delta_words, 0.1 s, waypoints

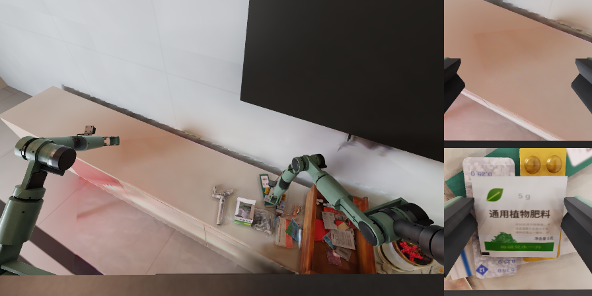R 275 952 519, -4 99 16, 45 -12 88, 61. L -441 609 565, 2 69 72, 100 -2 0, 75. Base. Camera 1000, 1 75 66, 100 -1 0

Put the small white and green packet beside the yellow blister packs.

R right 1 down 2 tipaway 0 close 4 L tipaway 0 B500500500
